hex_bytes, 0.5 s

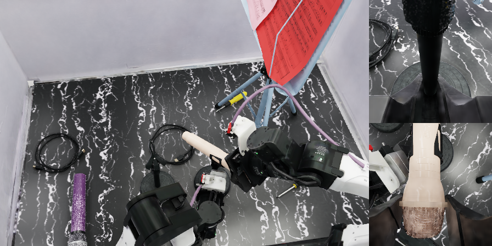R 144 778 394, -50 73 47, 69 0 72, 49. L 92 940 455, 19 5 98, 98 0 -19, 16. Camera 991, 0 82 57, 100 -1 0

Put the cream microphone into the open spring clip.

7FA8027FC8117F87F4EF98008098017F3814803FFF
